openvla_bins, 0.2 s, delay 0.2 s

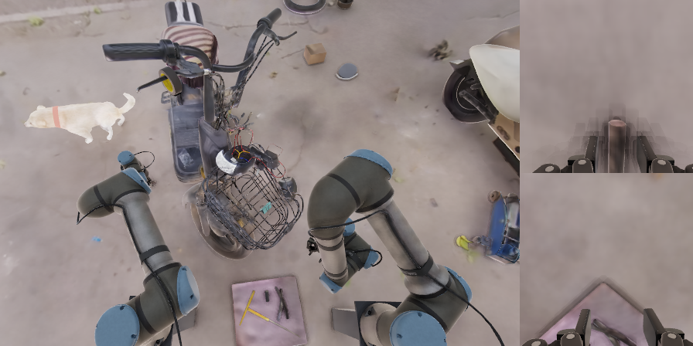R 254 379 1193, -15 61 78, 80 54 -27, 48. L -661 58 1579, 0 44 90, -45 -80 39, 37. Camera 1467, 0 -43 -90

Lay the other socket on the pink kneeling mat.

128 128 128 128 128 128 139 128 129 129 128 128 128 106
